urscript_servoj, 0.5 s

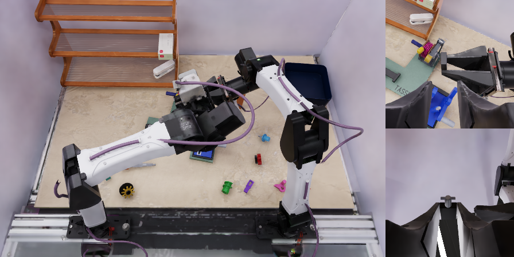R joints 17 116 104 -69 -72 99, 341 -16 275, -25 92 -30, -97 -25 2, 21. L joints -68 100 105 -57 -70 -69, 289 -7 325, 95 16 -28, 25 -92 30, 33. Camera -154 12 966, 48 -1 -88, 0 -100 1
servoj([0.3021, 2.0317, 1.8156, -1.2072, -1.2587, 1.7362]) # right
rq_move(194) # right
servoj([-1.1875, 1.7498, 1.8295, -0.9962, -1.2246, -1.2009]) # left
rq_move(161) # left

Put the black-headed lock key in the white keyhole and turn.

servoj([0.3021, 2.0317, 1.8156, -1.2072, -1.2527, 1.7361]) # right
rq_move(255) # right
servoj([-1.1092, 1.7259, 1.7144, -0.7191, -1.1810, -1.0076]) # left
rq_move(163) # left
